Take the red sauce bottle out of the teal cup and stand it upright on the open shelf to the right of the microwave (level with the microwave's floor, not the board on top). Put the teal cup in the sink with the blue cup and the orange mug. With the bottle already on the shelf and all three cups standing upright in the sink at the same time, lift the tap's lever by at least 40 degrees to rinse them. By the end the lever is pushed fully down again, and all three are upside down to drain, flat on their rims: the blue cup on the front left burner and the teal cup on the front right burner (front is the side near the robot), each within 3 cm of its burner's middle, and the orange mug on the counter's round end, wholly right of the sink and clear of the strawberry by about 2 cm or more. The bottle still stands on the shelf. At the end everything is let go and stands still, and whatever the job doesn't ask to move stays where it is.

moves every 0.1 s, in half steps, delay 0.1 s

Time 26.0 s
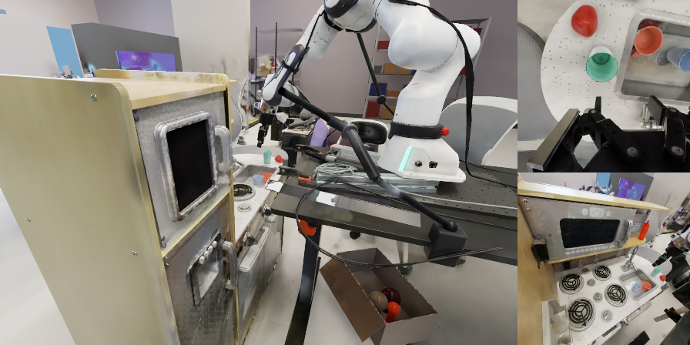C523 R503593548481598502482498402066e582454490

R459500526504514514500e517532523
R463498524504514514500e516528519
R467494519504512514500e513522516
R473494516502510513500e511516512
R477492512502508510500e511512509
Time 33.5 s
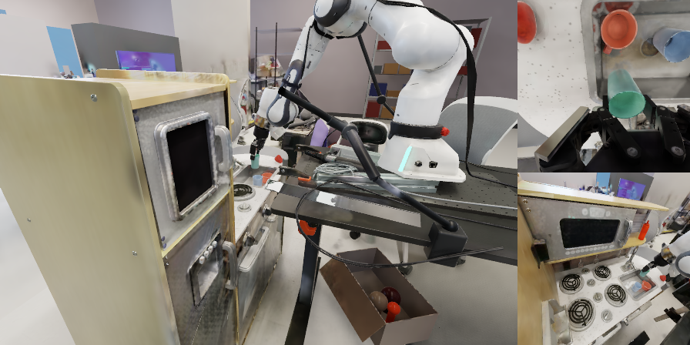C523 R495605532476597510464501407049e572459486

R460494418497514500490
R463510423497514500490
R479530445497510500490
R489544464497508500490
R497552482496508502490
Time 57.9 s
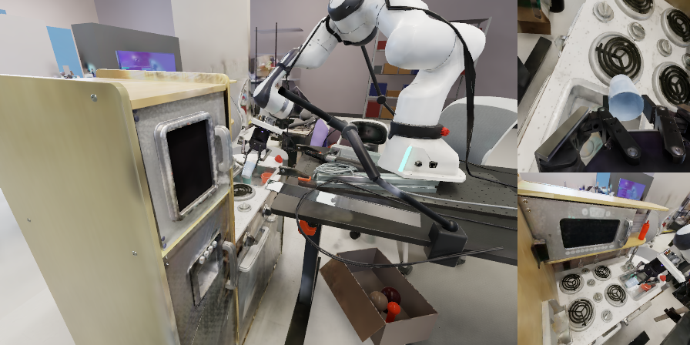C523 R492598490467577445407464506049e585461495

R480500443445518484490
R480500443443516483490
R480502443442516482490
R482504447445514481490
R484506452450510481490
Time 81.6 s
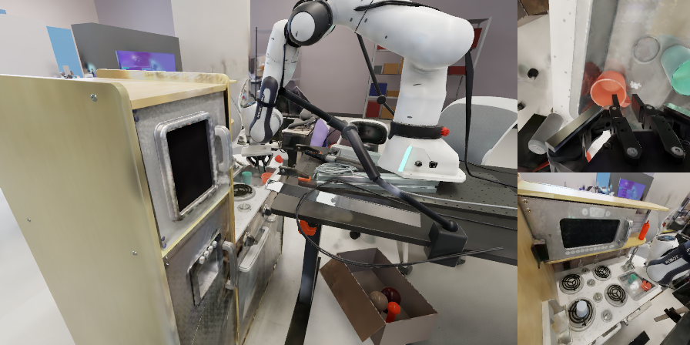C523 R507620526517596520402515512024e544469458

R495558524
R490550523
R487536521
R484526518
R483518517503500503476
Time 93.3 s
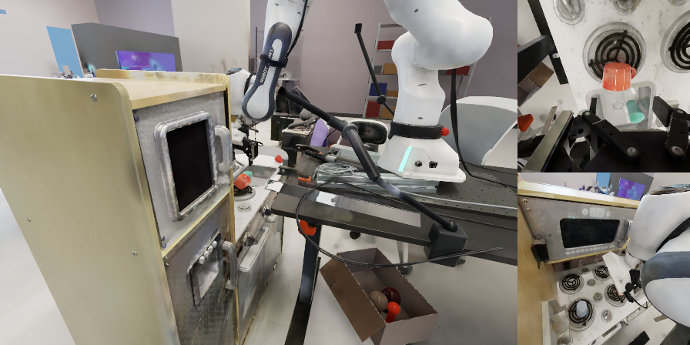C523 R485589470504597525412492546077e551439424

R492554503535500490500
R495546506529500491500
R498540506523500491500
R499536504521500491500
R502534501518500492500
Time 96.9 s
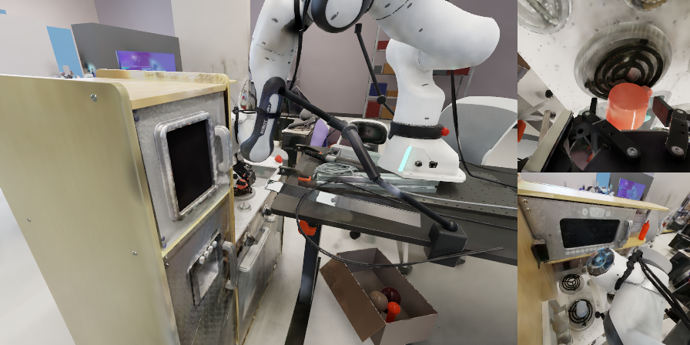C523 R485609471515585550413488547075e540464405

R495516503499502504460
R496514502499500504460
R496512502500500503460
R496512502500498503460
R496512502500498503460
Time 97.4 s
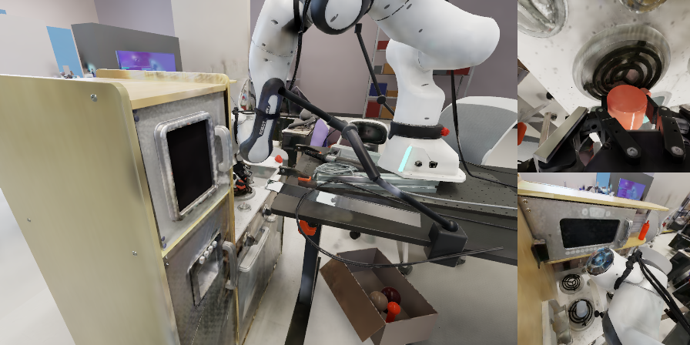C523 R485610471515585550413487549052e540464405

R496512502500498503460
R496512502
R496512502
R496512502
R496512502
R505498504
R513486506
R537456516500484494490
R561426524502470486490
R561428518494432461490
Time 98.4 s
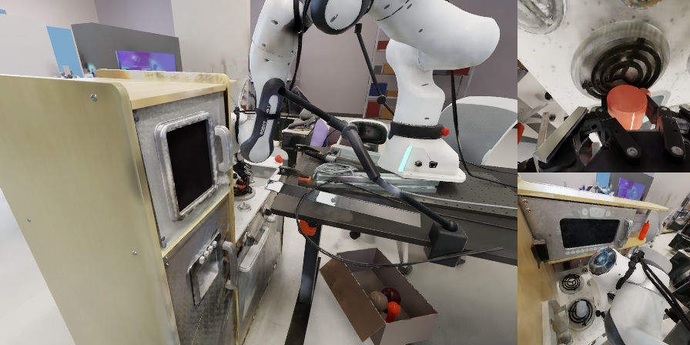C523 R486609473514585550412487546052e540463405

R549438505486400440490
R533454492479380426490
R523466488476370418490
R519474490474366414490
R519476493474366414490
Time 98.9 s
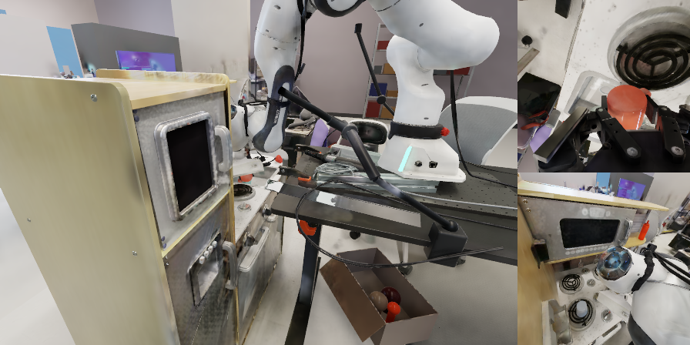C523 R490604475513584553405526483052e542456409

R518474497475364412490
R517470499478364412490
R527466526489392427490
R538462554501420443490
R547462575509438455490
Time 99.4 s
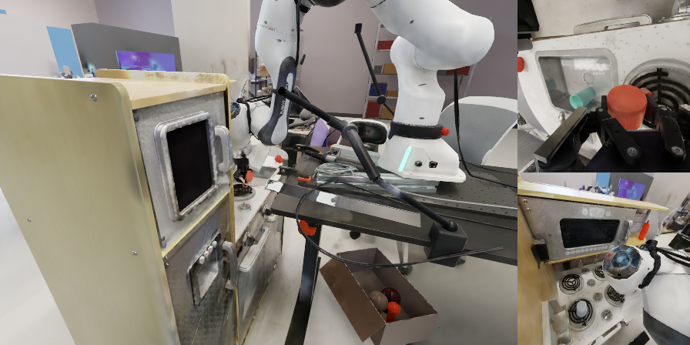C523 R491604476513585552467553422052e542452421

R554464584513448458490
R557466587514452459490
R555468590516454461490
R552470593516456461490
R549474593516456461490
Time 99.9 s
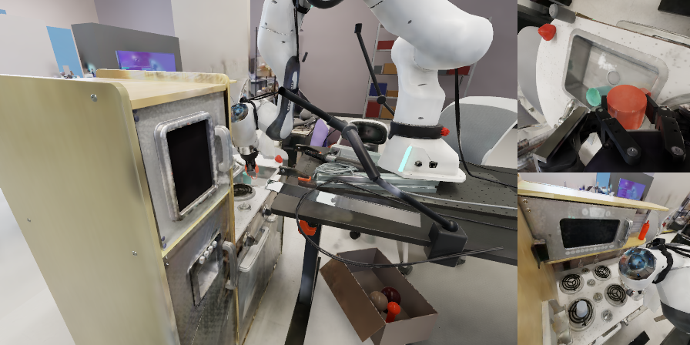C523 R498601491513578561506560420052e542452425

R542478595514458459490
R538482596514458459490
R530484597514458459490
R522486601516458461490
R510490604515460458490
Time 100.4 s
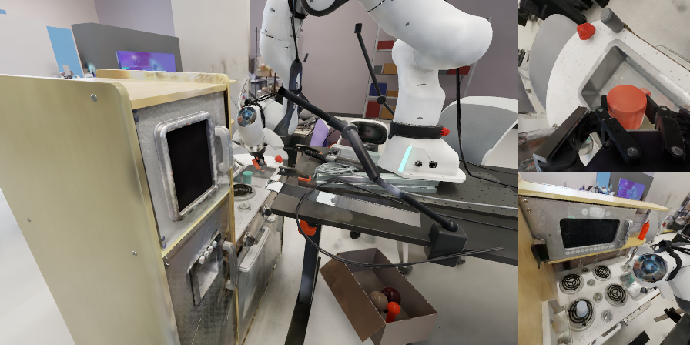C523 R505599508515571569539560430052e541454428

R505494605515460458490
R499496608517462456490
R497496611517462456490
R493494584515472468490
R489494583515472468490
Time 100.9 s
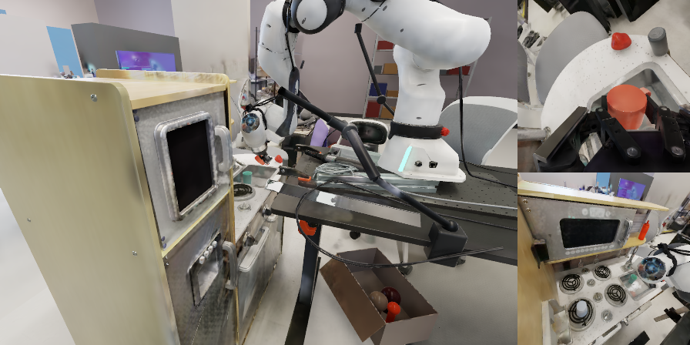C523 R507600525515563576566551445052e539461433

R485492588516470463490
R485490572513476469490
R485492582515474468490
R483494591514472465490
R485492579513476469490
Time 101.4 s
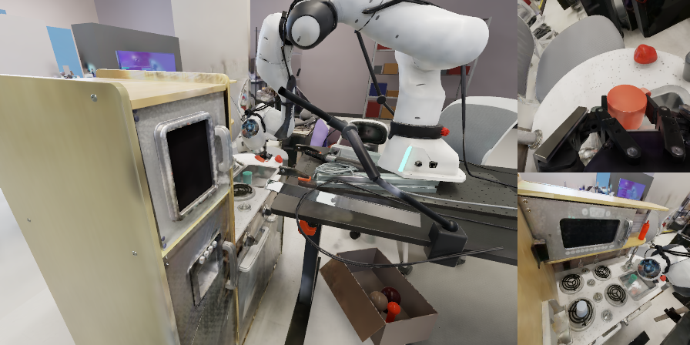C523 R506602538515557581581540457052e538469438

R482496585515478468490
R477496591516476463490
R477494578515478468490
R476498577515478468490
R477500573513480469490
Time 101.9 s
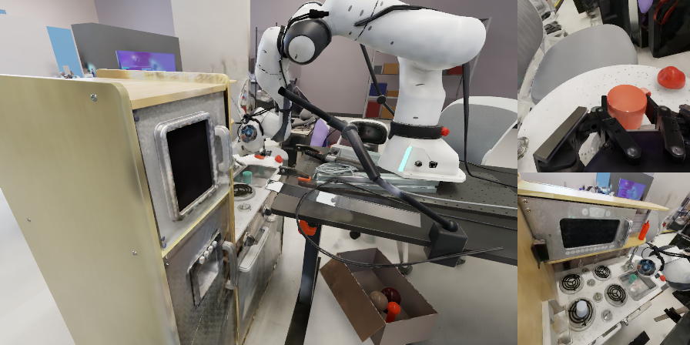C523 R505603552515550585591526469052e537477444

R477498567515480471490
R479496555512482476490
R481502544512484476490
R483504532511486478490
R485504527511488481490
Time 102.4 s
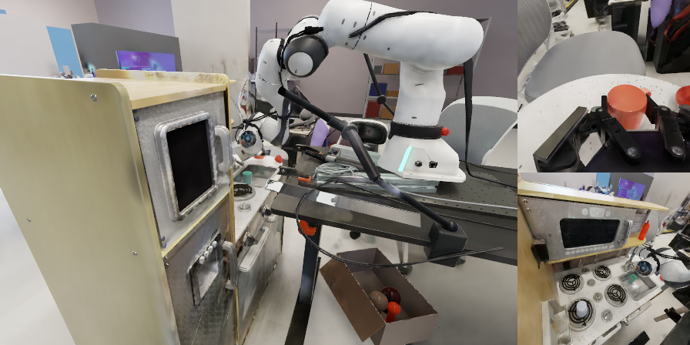C523 R503606560514545588597514478052e538485449

R485504521510488482490
R486502519509490484490
R487502518509490484490
R489500519510492485490
R490498518509492487490
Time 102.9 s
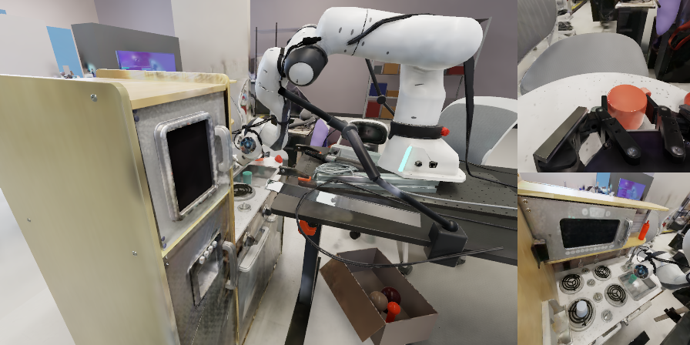C523 R502610563513542590598506483052e538491450

R490494515508494491490
R491488511507496492490
R489484509505496494490
R491482508505496494490
R491482508507496495490
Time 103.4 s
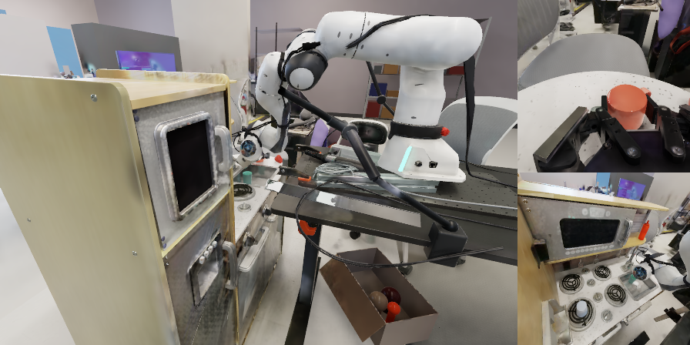C523 R502612564513540591599503485052e539493450

R493484505505498497490
R496490502
R498494499
hold
hold
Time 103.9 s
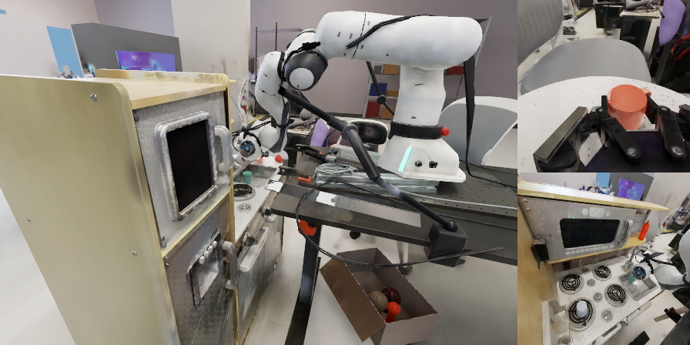C523 R501610565512537592599502486052e539494450

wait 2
R501506498
R501516498498500499490
R501518498
R500520500
R500516503
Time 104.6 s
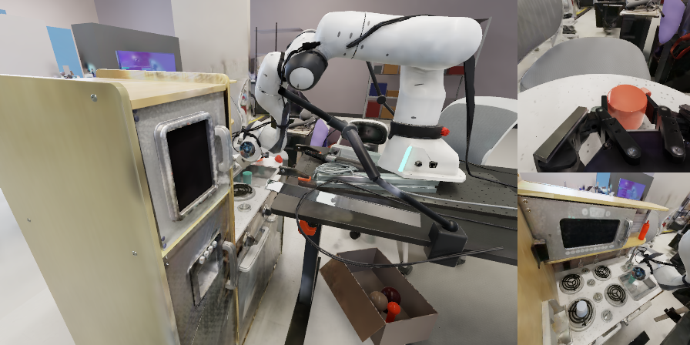C523 R501611564513538592599501486052e539494450

R499512504
R500508506500500500521e505504515
R500506506500500500521e505500515
R500506506500500500521
R499504504499500502513
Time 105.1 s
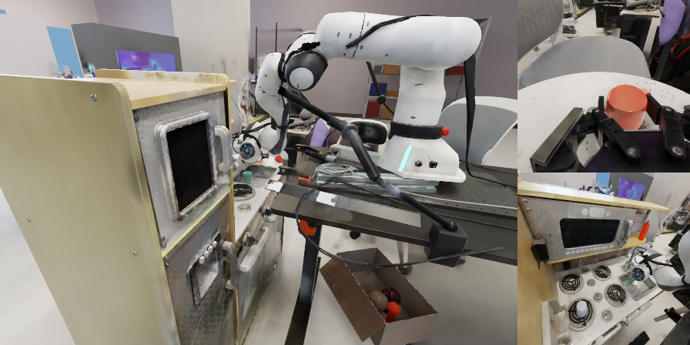C523 R501612564513537592599500486064e539494451

R500502503
R499500502
R497480476494506510500
R494458452489510522500
R497450439484516534500
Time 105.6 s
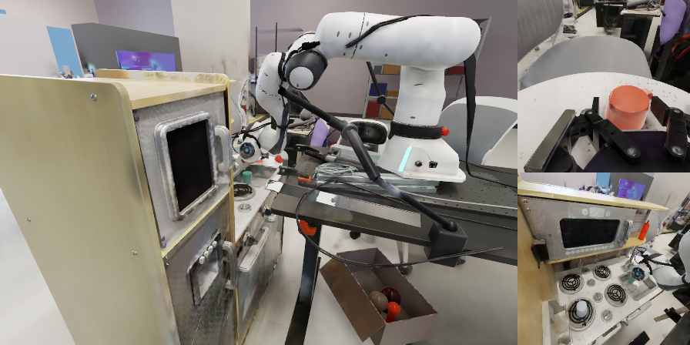C523 R500611564512538592599502486072e539493452

R506448431482518540500
R518464433479522545500
R527480438479526548500
R531492445478528550500
R530496450478528550500
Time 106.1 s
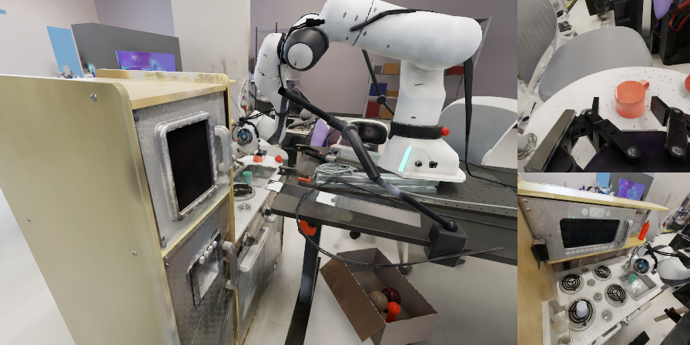C523 R497604556511548587593525474072e539481450

R529496451478530550500
R525496453478532550500
R524494454478534547500
R522496456478536547500
R522496456475536547500
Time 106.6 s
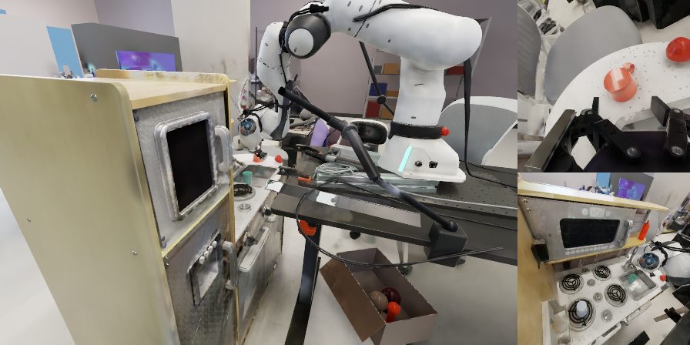C523 R499604549509560580576547456072e540473450

R522498456475538547500e520448517
R521498455474540546500
R521498455472542545500
R516498453472542542500
R516500453472544542500
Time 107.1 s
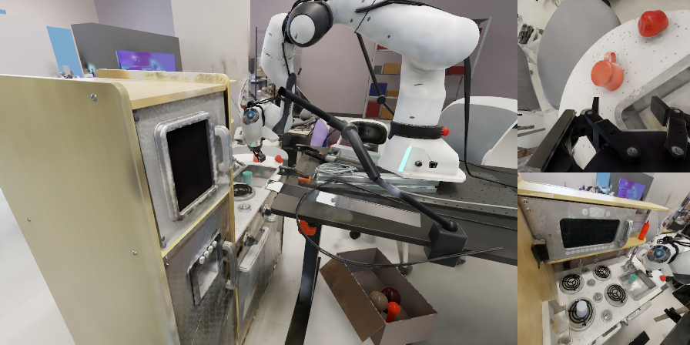C523 R499604543506572569550558436072e542467453

R514500454472544539500
R512502452472544539500
R509504453469544536500
R508504451468546534500
R505506451467546532500
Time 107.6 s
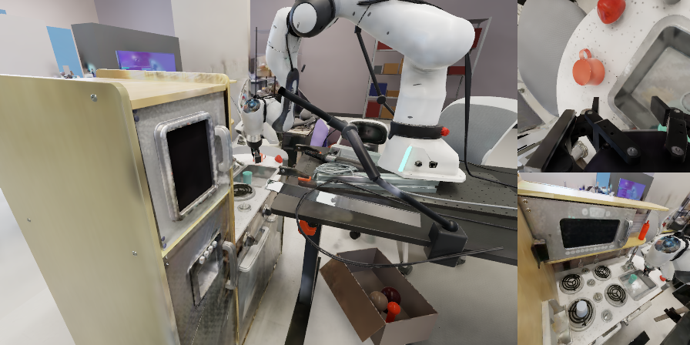C523 R498605536504583556518555418072e546462459

R504506453467546532500
R501510453464544530500
R498512453464544527500
R492516454462542523500
R491518455460542521500
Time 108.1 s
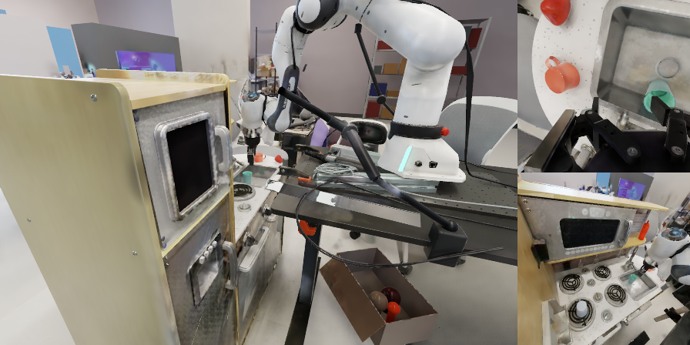C523 R494606529500593537485537408072e553459468

R493520457463540515500
R494522464467536511500
R496524470471530506500
R497526476476524503500
R499532480479520500500
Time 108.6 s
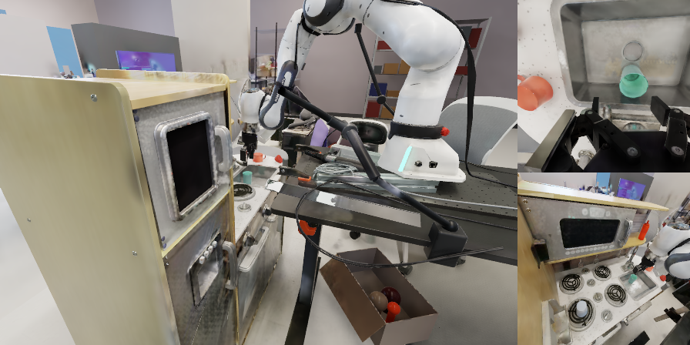C523 R489607522495598517462514408072e561459477

R502536483482518500500
R500540484482516500500
R502542486482516500500
R502542486484516500500
R506538490489512498500
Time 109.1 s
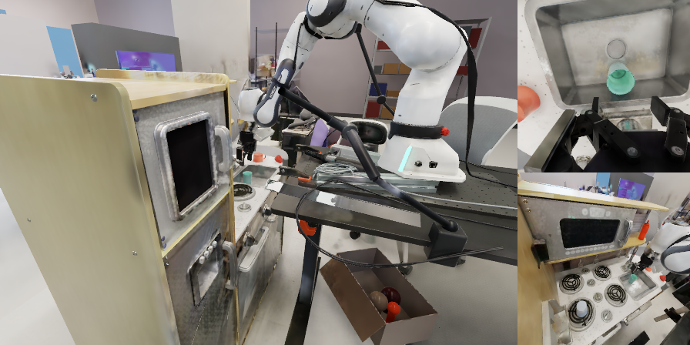C523 R486607519493599508454504411072e564461481

R511536494493508496500
R514534493494506495500
R517532496494506495500
R517532496495506496500
R518532497495504496500
